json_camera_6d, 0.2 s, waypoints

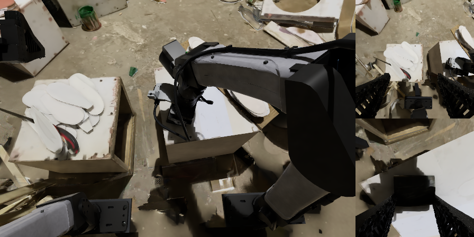R 10 -19 579, -13 37 92, 23 -89 40, 68. L -280 -112 301, -2 -9 100, 100 -5 2, 94. Camera 545, 2 -39 -92
{"right": {"position": [0.010, -0.019, 0.579], "rotation": [-0.963, -0.268, -0.033, 0.234, -0.888, 0.395], "gripper": 0.068}, "left": {"position": [-0.280, -0.112, 0.301], "rotation": [-0.043, -0.995, -0.094, 0.999, -0.045, 0.020], "gripper": 0.094}}

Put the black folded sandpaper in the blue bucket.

{"right": {"position": [0.011, -0.033, 0.546], "rotation": [-0.963, -0.267, -0.032, 0.234, -0.888, 0.396], "gripper": 0.063}, "left": {"position": [-0.280, -0.112, 0.301], "rotation": [-0.043, -0.995, -0.095, 0.999, -0.045, 0.020], "gripper": 0.094}}
